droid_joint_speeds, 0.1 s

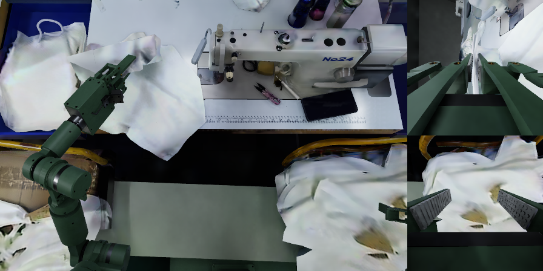R joints 122 -85 73 133 17 -145 -150, 316 -438 314, 28 0 -96, -2 -100 0, 85. L joints -115 -92 97 -119 -17 74 89, 676 322 510, 86 -39 -32, -36 -2 -93, 8. Camera 289 130 1182, 27 0 -96, 0 -100 0

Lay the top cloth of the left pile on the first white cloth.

[0.00, 0.00, 0.00, 0.00, 0.00, 0.00, 0.00, 0.00, 0.22, -0.05, 0.06, -0.15, 0.07, 0.00, -0.07, 1.00]
